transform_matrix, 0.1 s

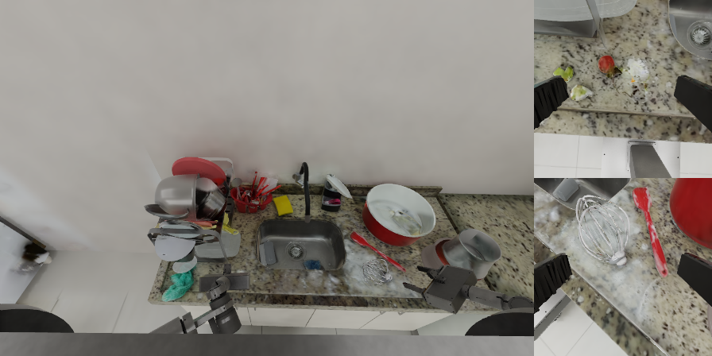R 389 -567 141, 53 41 -74, 62 -79 0, 96. L 398 150 111, 45 2 -89, 5 -100 0, 96. Base. Camera 62 1 1061, 68 1 -74, 1 -100 0
right matrix: 0.581 0.618 0.530 0.389 0.461 -0.786 0.412 -0.567 0.671 0.005 -0.742 0.141; gripper: 0.096
left matrix: 0.891 0.053 0.450 0.398 0.049 -0.999 0.021 0.150 0.451 0.003 -0.893 0.111; gripper: 0.096
base: 0.000 0.000 0.000

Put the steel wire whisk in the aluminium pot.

right matrix: 0.581 0.617 0.530 0.389 0.460 -0.787 0.411 -0.567 0.671 0.005 -0.741 0.141
left matrix: 0.892 0.053 0.450 0.398 0.049 -0.999 0.022 0.149 0.450 0.002 -0.893 0.111; gripper: 0.095
base: 0.009 0.005 0.000
